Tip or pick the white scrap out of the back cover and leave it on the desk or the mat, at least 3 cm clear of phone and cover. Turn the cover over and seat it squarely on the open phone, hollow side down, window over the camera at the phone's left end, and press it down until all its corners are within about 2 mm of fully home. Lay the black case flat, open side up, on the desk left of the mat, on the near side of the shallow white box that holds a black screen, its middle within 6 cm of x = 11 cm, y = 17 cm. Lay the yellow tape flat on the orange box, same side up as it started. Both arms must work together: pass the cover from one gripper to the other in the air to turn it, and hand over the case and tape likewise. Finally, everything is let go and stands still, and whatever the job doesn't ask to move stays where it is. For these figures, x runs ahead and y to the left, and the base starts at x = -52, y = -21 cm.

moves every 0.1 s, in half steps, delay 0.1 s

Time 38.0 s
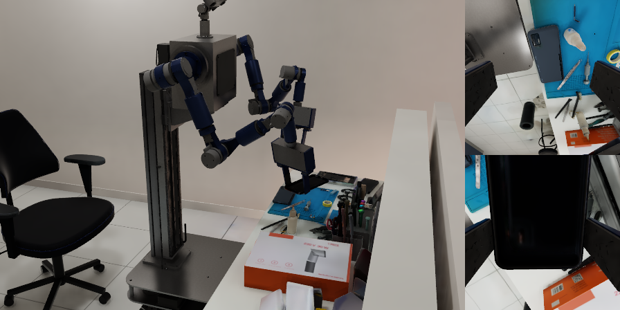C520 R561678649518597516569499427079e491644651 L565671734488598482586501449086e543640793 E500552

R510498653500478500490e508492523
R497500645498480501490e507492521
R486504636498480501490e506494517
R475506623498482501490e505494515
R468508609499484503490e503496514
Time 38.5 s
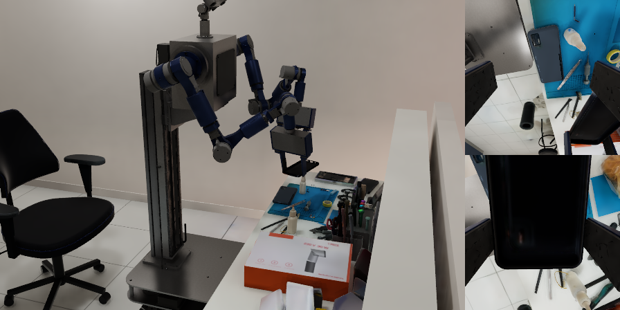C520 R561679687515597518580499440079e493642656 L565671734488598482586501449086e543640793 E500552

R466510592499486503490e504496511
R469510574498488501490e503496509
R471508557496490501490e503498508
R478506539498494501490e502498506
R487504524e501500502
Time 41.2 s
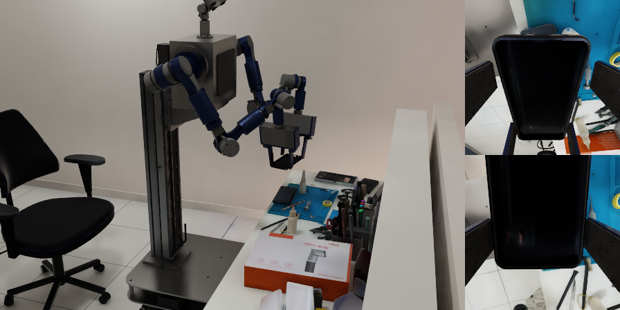C520 R552681709511598518586500450079e494641659 L566680731489598482586500449086e542642795 E500552

L499510498
L499508498
L500504500499500498485
L500500500499500498485
L500500500500500500492
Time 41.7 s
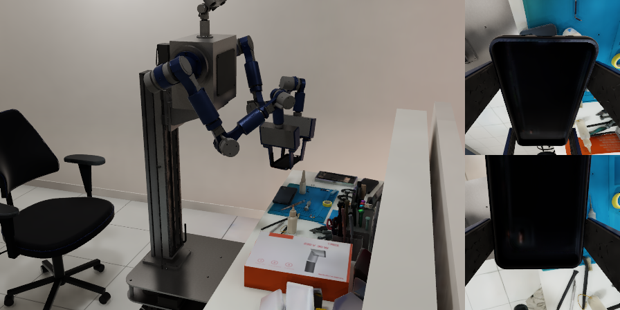C520 R552682709511598518586499449079e494641659 L565682731490598482586500449079e541643796 E500552

L500500500500502500492
L500500500500502500492
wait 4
R499500498500500500514
R499498498500500500507
R501486502513496494500
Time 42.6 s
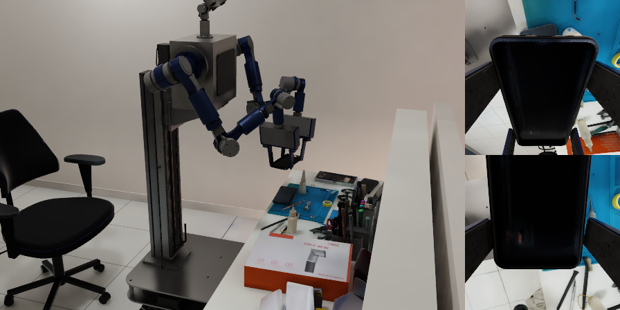C520 R552681709511598518586500450084e493642659 L565682731490598482586500448079e541643796 E500552

R501476502526492489500
R501478496530492488472
R504478492530492488472
R504478486530492488489
R505480484530494488500
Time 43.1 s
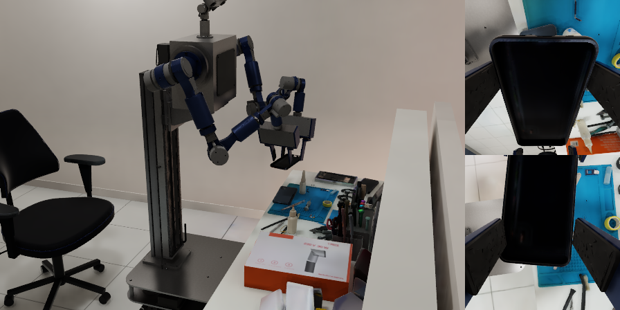C520 R553675709519589541590501457061e486646652 L565682731490598482586500449079e541643796 E500552

R504480482530494488500
R505480484532492487500
R505480484532492487500
R504480482530492488500
R504480482530492488500
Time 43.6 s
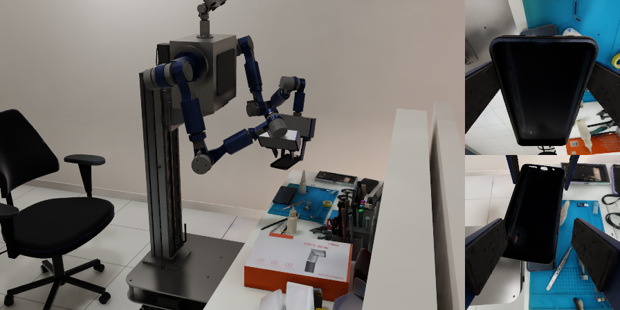C520 R555669705525571566594500465059e476651644 L565682731490598482586500449079e541643796 E500552

R504480482532494487500
R502488489519498494500
R501498496
hold
hold
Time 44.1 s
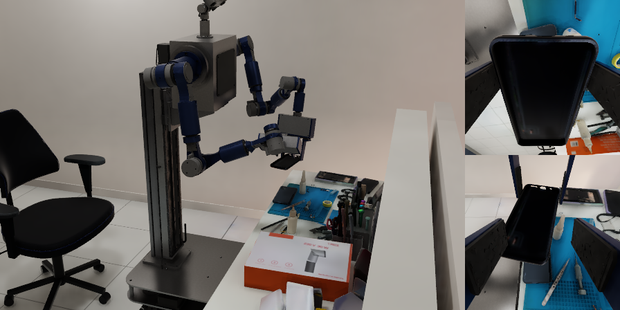C520 R555666702526558577595500468059e471653642 L565682731490598482586500449079e541643796 E500552

hold
L504502511500498500490
L508504523
L509504526500496500490
L510504528
L508504529
L507504527500496500490
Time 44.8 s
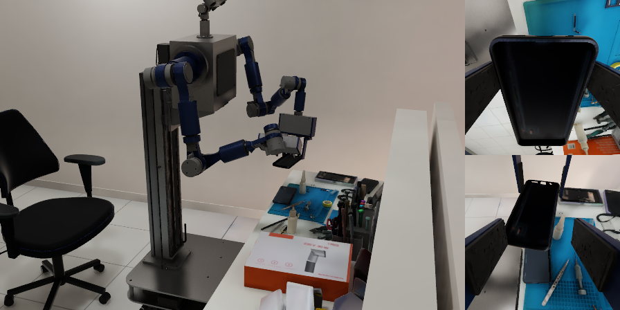C520 R555666702526558577595500468059e471653642 L567682736491598482587499451079e541644799 E500552

L509504526
L509504526
L505502515
L506502517500498500490
L506504523500496500490
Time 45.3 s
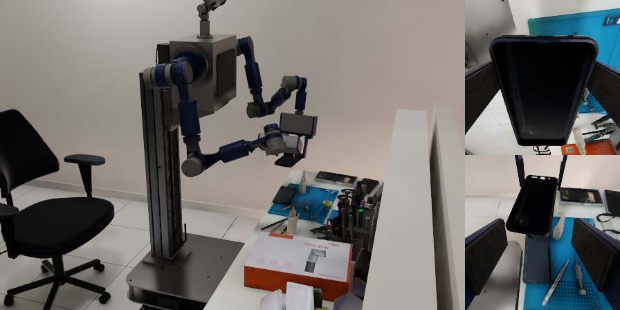C520 R555666702526558577595500468059e471653642 L570683742491598482588499453079e541646804 E500552

L507504527
L509504526500496500490
L510504528
L508504529
L507504527500498500490
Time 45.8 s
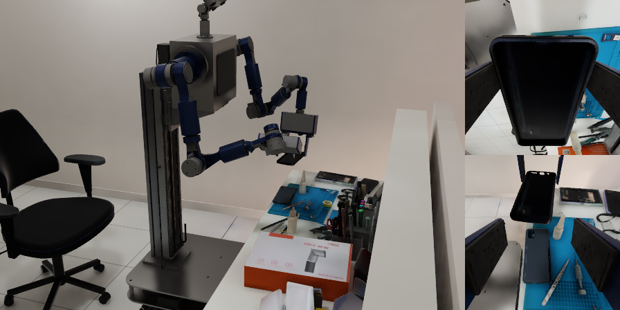C520 R555666702526558577595500468059e471653642 L572684749492598481589499455079e541648808 E500552

L509504526500496500490
L505502515
L505504515
L508504523501498502490
L510504528
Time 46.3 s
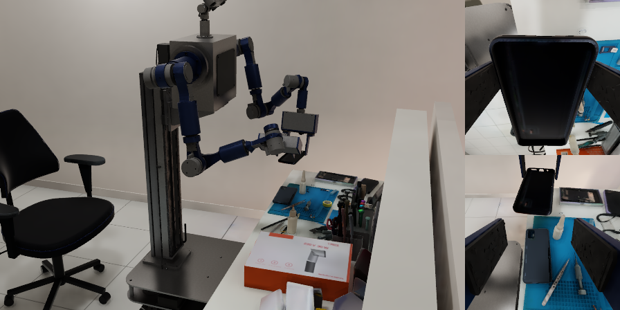C520 R555666702526558577595500468059e471653642 L574685755492598481590499457079e541649812 E500552

L507504527500496500490
L507506527
L509506526
L510506528500496500490
L509504526
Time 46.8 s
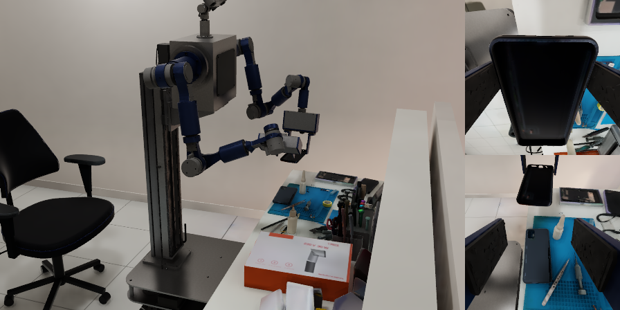C520 R555666702526558577595500468059e471653642 L576686762492598481592500460079e541650817 E500552

L503504516
L505506515
L507510521500498500490
L508512525
L508514525500498500490
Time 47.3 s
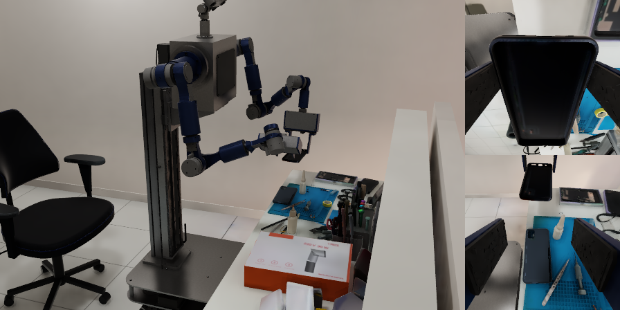C520 R555666702526558577595500468059e471653642 L578688767492598481592500462079e540651821 E500552

L508512525500496500490
L507512525
L508512525
L508512523501498502490
L507518519
